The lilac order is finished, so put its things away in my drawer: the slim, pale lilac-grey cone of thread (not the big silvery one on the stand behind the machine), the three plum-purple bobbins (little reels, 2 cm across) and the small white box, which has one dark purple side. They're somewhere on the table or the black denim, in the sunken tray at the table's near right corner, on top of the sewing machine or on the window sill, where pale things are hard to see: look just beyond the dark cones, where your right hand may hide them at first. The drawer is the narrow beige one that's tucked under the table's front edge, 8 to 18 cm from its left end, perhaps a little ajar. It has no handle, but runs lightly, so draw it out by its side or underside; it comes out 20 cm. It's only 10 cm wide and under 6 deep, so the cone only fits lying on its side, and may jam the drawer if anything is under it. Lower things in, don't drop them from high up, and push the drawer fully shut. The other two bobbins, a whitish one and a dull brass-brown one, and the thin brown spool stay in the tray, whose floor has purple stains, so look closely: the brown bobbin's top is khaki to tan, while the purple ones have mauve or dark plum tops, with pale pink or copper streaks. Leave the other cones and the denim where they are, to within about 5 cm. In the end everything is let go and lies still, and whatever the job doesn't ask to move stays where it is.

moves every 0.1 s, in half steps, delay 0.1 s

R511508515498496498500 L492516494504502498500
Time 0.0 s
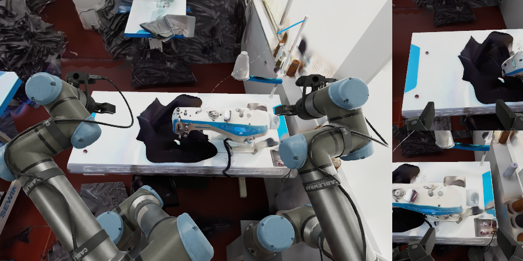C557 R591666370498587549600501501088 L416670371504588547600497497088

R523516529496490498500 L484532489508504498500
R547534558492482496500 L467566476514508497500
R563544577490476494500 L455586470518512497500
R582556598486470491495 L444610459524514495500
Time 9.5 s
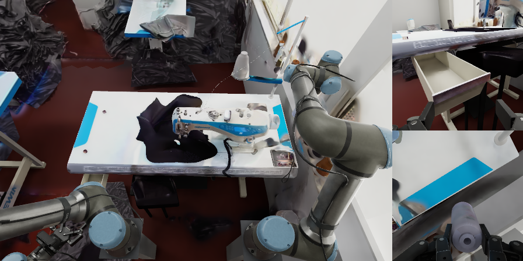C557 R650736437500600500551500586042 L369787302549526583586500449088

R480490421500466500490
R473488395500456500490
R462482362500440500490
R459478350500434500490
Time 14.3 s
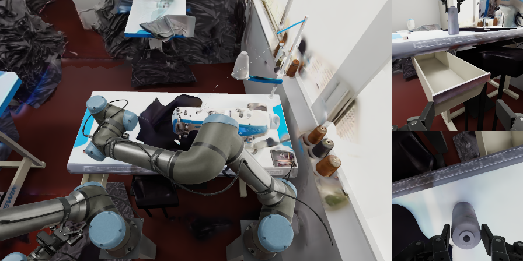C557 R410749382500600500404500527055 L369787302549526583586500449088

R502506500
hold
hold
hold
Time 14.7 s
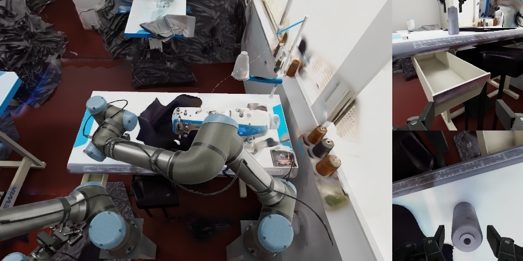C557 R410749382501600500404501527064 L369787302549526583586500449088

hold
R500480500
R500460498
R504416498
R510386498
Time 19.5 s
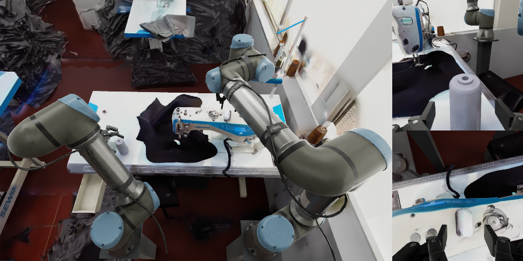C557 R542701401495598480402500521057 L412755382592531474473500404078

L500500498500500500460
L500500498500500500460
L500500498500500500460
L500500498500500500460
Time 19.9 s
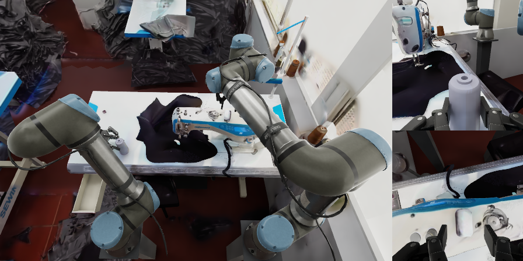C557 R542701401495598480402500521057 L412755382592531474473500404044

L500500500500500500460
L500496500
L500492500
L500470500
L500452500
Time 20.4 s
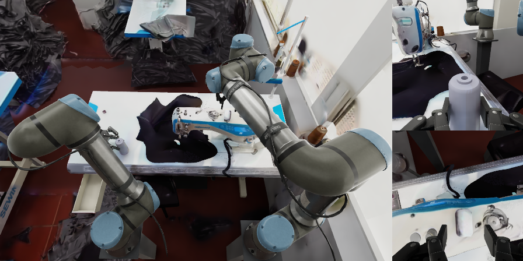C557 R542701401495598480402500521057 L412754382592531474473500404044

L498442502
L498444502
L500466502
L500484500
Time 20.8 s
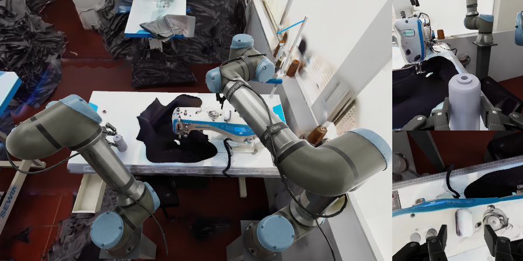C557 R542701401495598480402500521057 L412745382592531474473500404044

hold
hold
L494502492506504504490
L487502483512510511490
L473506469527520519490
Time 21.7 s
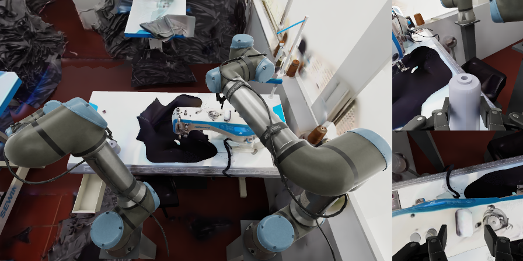C557 R542701401495598480402500521057 L405746373578554469454516413044

L449510442550538538490
L449510442550538538490
L449510442550538538490
L449512442552536538490
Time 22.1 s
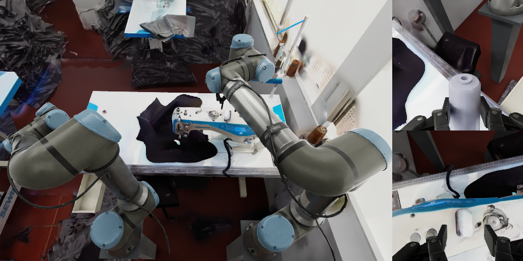C557 R542701401495598480402500521057 L395748363555580475430528434044

L448512444550536538490
L448512444550538538490
L448510444550538538490
L448514444552538538490
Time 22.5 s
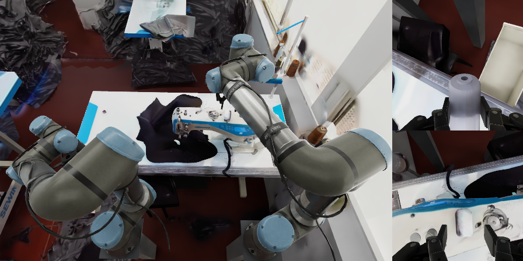C557 R542701401495598480402500521057 L386750353529595494411525462044

L450518444552536538490
L451536442550536536490
L451548438548536536490
L464566448535526526490
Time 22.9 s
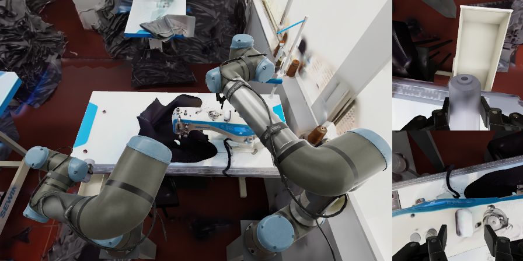C557 R542701401495598480402500521057 L377755342508597522401510490044

L476572459523516519490
L493564478510506506490
L497548486504502502490
L500524496
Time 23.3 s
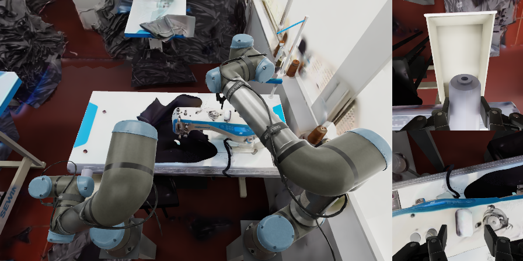C557 R542701401495598480402500521057 L372766335500594535400500501044

L500510498
hold
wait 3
L500518500
L500534500
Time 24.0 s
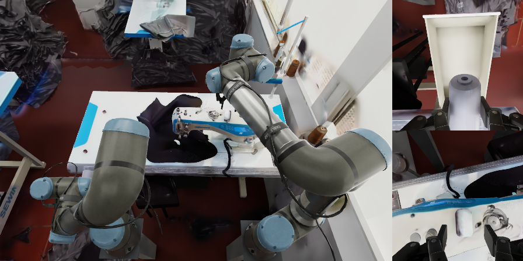C557 R542701401495598480402500521057 L372768335500594535400500501044

L502558500
L502566500
L504574500
L504574500
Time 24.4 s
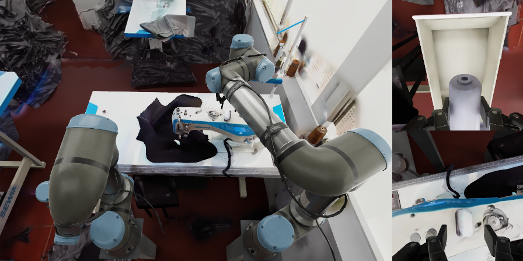C557 R542701401495598480402500521057 L372778335500594535400500501044

L504564510
L505556520
L502530538
L502514548
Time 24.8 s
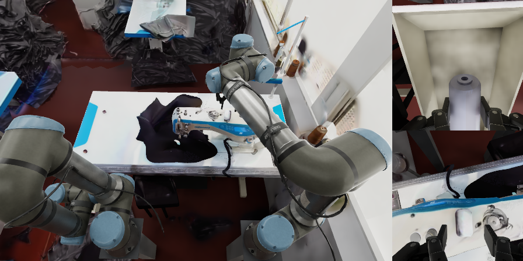C557 R542701401495598480402500521057 L373789337501594535400500501044

L497498556
L502500554
L498500546
L500502540
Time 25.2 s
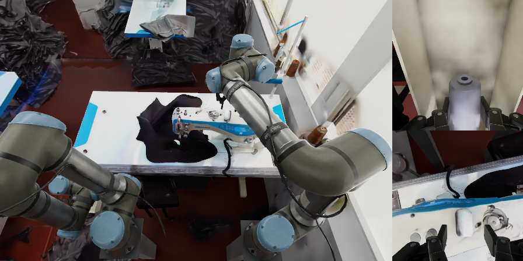C557 R542701401495598480402500521057 L373790346501594535400500501044

L499500522500500500514
L500500510500500500509
L498500500500500500509
hold
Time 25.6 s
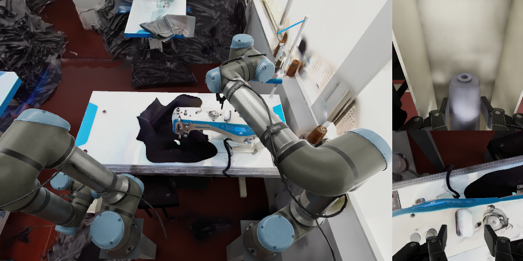C557 R542701401495598480402500521057 L373790350501594535400500501052

hold
hold
hold
L500482496
L500462492
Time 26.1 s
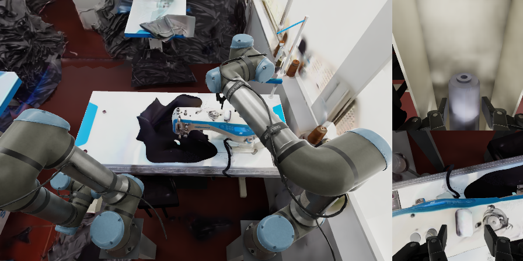C557 R542701401495598480402500521057 L373790350501594535400501501053

L499422482
L501398478
L490376496496492500500
L479372519490482500500
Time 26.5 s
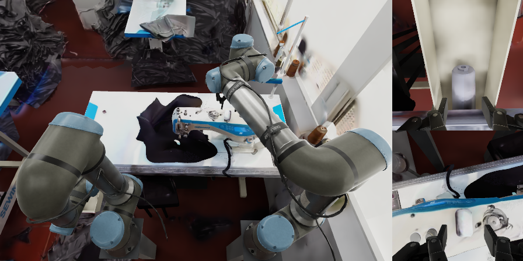C557 R542701401495598480402500521057 L373776347501594534400501501053

L463398568476466495495
L455426600468454493495
L450454626464448490492
L450458622466448492500
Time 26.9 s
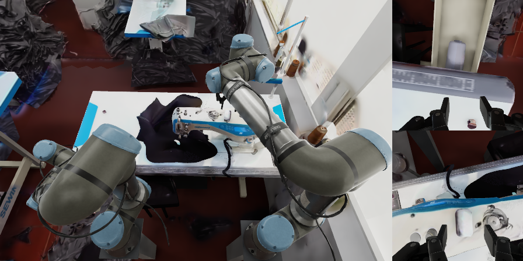C557 R542701401495598480402500521057 L366759360498598520402503479048

L457484606470456493494
L464504588474462493500
L482528549484478495500
L491532524494490498500
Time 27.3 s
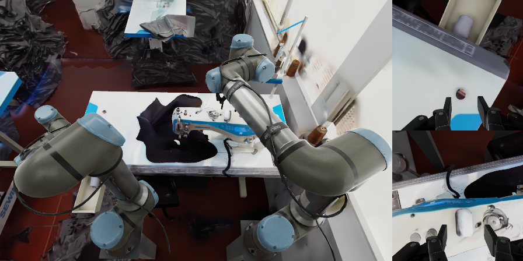C557 R542701401495598480402500521057 L359756378500600502412501453042

L500526500
L500512500
hold
hold
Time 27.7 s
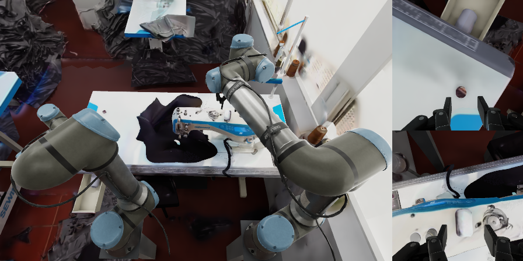C557 R542701401495598480402500521057 L358760380500600500413500451042

L504514502
L506530504
L506542504
L504544502
L502538502
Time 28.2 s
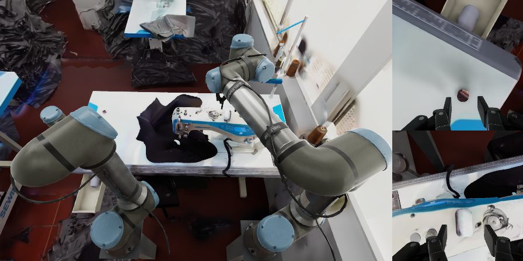C557 R542701401495598480402500521057 L359765380500600500413500451042

L502532500
L502518500500500500460
L502508500500500500460
L502502500500500500460
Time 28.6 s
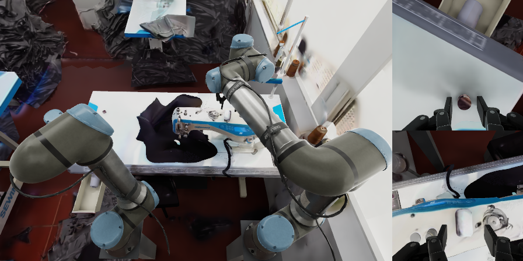C557 R542701401495598480402500521057 L359770381500600500413500451032

L502502500498500500476
L502500500498500500480
L502500500500500500480
L500494498500500500480
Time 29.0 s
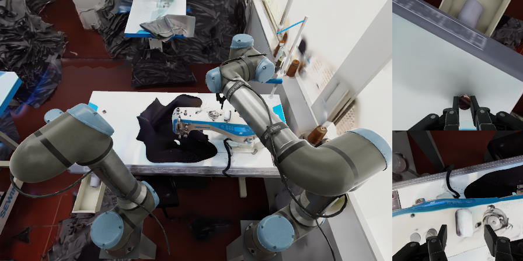C557 R542701401495598480402500521057 L359770381500600500413500451020

L500486498
L500466498
L498448502
L498442502
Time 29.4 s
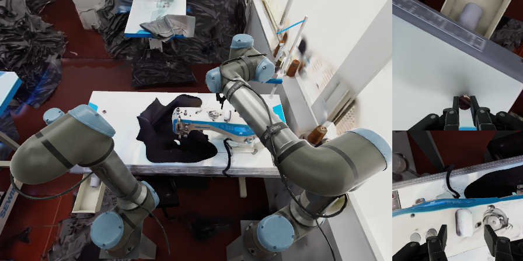C557 R542701401495598480402500521057 L359767380500600499413500451020

L498448502
L498468502
L498484502
hold
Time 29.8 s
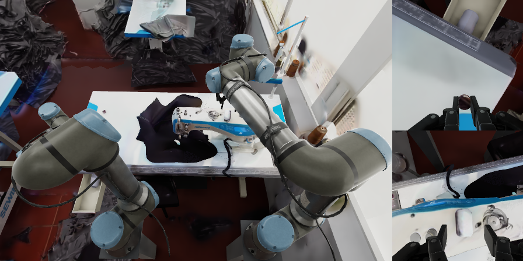C557 R542701401495598480402500521057 L359759381500600500413500451020

hold
L505498482500490500490
L512498466500480500490
L525498427500460500490
L534498405500448500490
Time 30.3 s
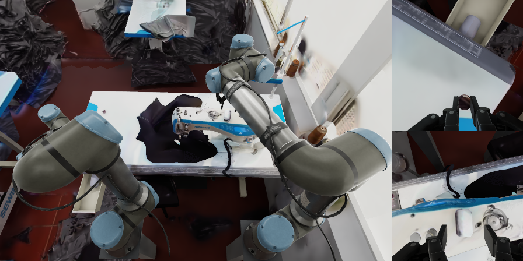C557 R542701401495598480402500521057 L361759377500600500417500444020

L544498378500434500490
L548498370500430500490
L550498362500426502490
L550498364500426502490
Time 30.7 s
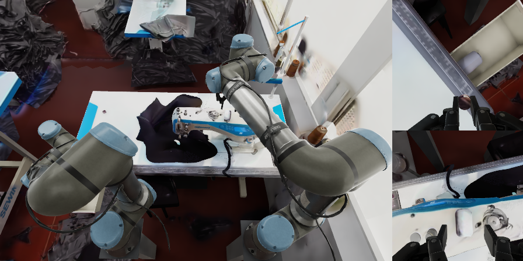C557 R542701401495598480402500521057 L369758355501600500446500416020

L548512370500428500490
L546524378500432500490
L534558405500448500490
L525580431500462500490
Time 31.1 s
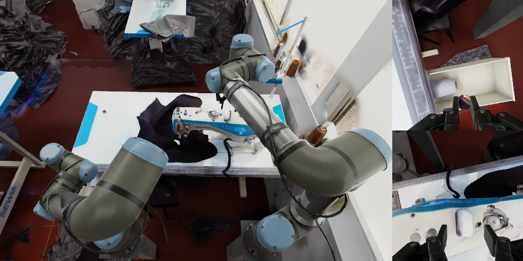C557 R542701401495598480402500521057 L377761332500600500487500401020

L514600467500482500490
L507602486500492498490
L504596500
L504586498
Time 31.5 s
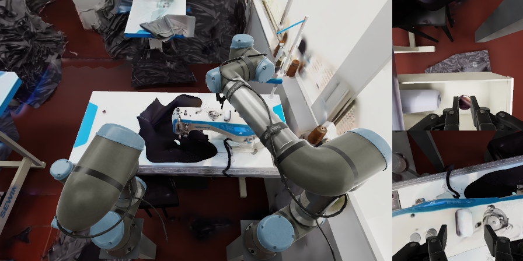C557 R542701401495598480402500521057 L379778326500600500499500400020

L504566498
L502552498
L502540500
L502536500
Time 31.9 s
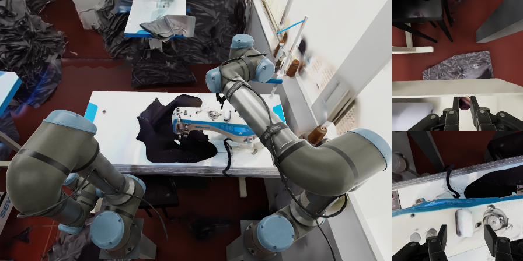C557 R542701401495598480402500521057 L379790326500600500499500400020

L502522500500500500514
L502508500500500500509
L502500500500500500509
hold
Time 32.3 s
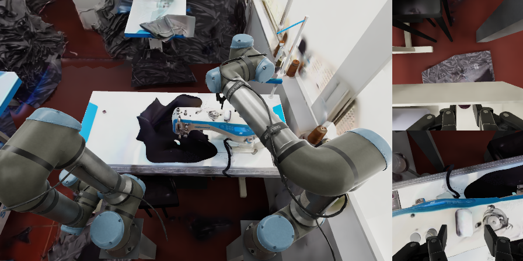C557 R542701401495598480402500521057 L379793326500600500499500400029

hold
hold
hold
R500510500488500501500 L502482500
R502518500480498503500 L500462500
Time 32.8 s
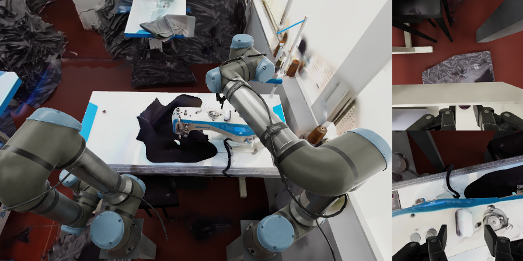C557 R542701401495598480402500521057 L380793326501600500499500400028

R502532500474498505500 L498420500
R502540498478498505500 L496392500
R500542496486500503500 L504362504
R498536496494500502500 L512354509500498500500
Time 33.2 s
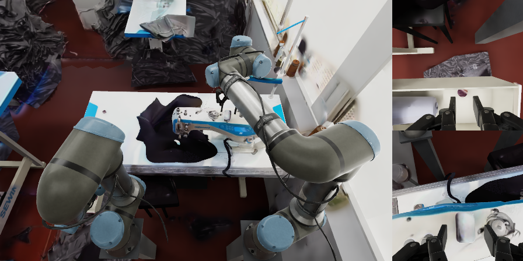C557 R542707400493594466402500520057 L380779326501600500499500400028

R498520496500500500460 L541356522500492500500
R498508498500500500460 L563362531500488498500
R500500500500500500460 L584370538502486496507
R500498500500500500461 L586370538502484496507
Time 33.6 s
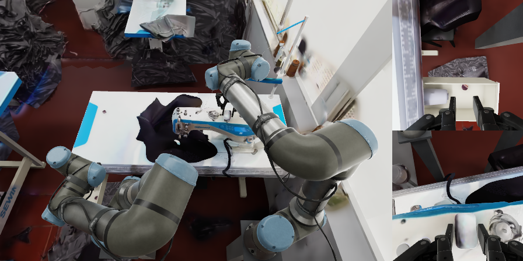C557 R542711400493593465402500520035 L388753330502600500504500400029

R500498500500500500469 L588372540502484496509
R500500500500500500470 L588372542500484496500
R500492500500500500470 L580384538500488496505
R500486500 L573396533500488496500
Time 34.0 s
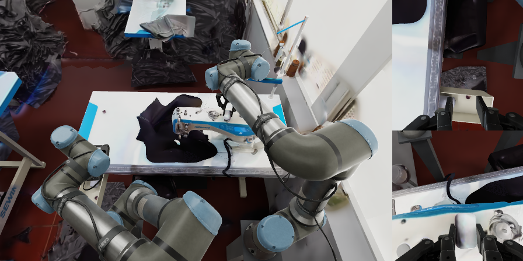C557 R542711400493593465402500520031 L404730337505600501514500401038

R500464500 L555422524500490496500
R500450500 L543438520502492498500
R500444500 L522468509
R500450500 L510484504
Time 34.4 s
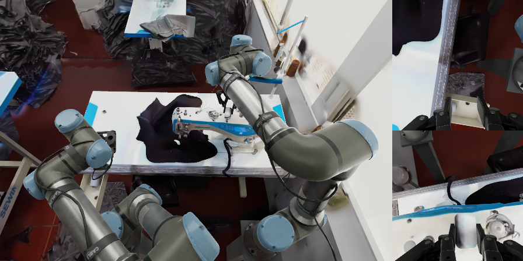C557 R542704400493593465402500520031 L414717341507600501519500402041

R500470500
R500486500
hold
hold
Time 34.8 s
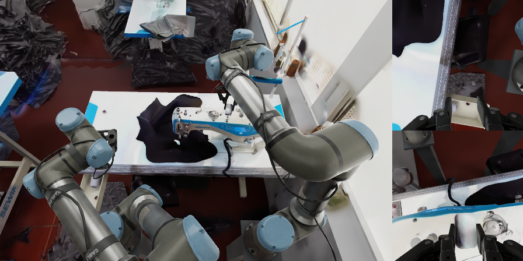C557 R542699400493593465402500520031 L415716341507600501519500402041

R493504482504500500490 L512482505500498498500
R486508465508498498490 L526466509
R471516431518496497490 L553434516500492498500
R462522412522496495490 L571414521500490498500
R453530392528496495490 L589386526502486496500
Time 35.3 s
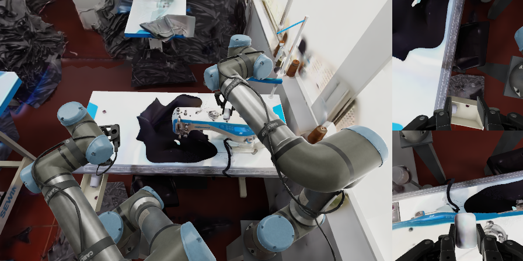C557 R539701392495596471402500519031 L421708343508600502522500403041

R449530392526494495490 L597378528502488494500
R435542397526492497490 L603370531502486494500
R422550406524492497490 L603372531500486496500
R405568430518494497490 L603372531500486496500
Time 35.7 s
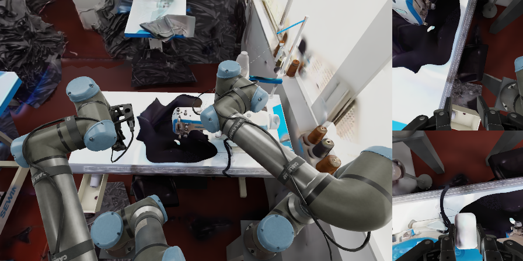C557 R528708373498599487401500515031 L438686348510599504531501405041

R396576445514492497490 L603372531500486496500
R387586467508492498490 L603372531502486494500
R383590475506492500490 L603372531502486496500
R379588483504494500490 L601374531502486496500
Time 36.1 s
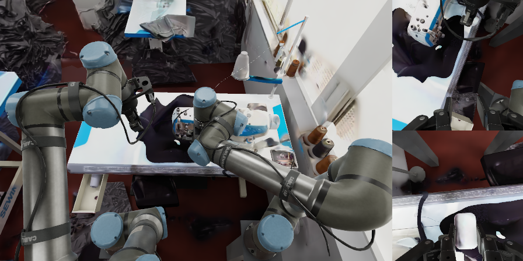C557 R509722364500600496401500510031 L457662354513599506539500408041

R375584484502492500490 L599376530500486496500
R370574486498494498490 L583396526500488496500
R364564490494494500490 L573412521500490496500
R358552492490498500490 L551440514500494498500
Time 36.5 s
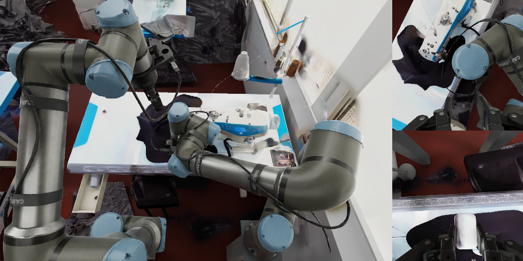C557 R486736361500600496400500506031 L474641359515599508546500411041

R356546496488498501490 L538454510500496498500
R352534499484500501490 L518480505
R354530499482500501490 L508492502
R352524501480500501490
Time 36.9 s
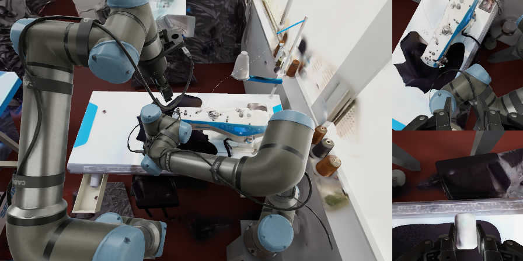C557 R460744360499599488400500505031 L480633361516598508549500413041

R352526499480500499490
R350524501480500499490
R352524499480500499490
R354524495480500501490
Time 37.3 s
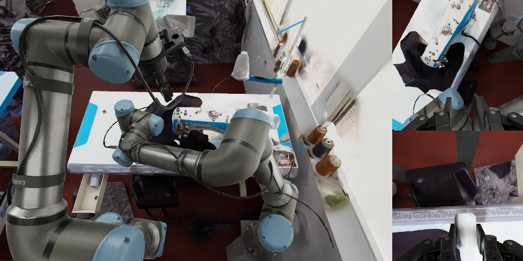C557 R433748361499597476400500505031 L480633361516598508549500413041

R352524489480500501490
R355524473482500501490
R356524461482500501490
R369524436484498499490
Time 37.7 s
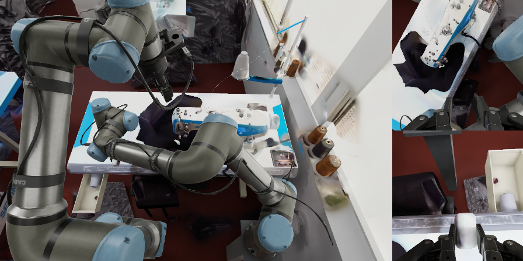C557 R406751358498593465400500505031 L480633361516598508549500413041

R375522420486498499490
R399518393492496500490
R413514380494498500490
R432518371496496500490
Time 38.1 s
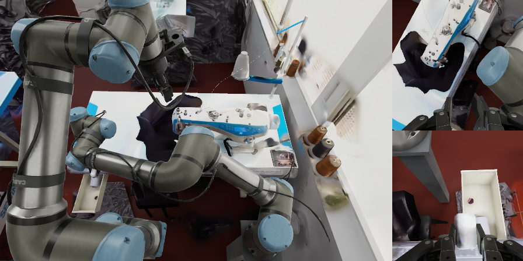C557 R385755343499591458400500503031 L480633361516598508549500413041

R434524371
R451546398
R463560422500498500490
R484562463
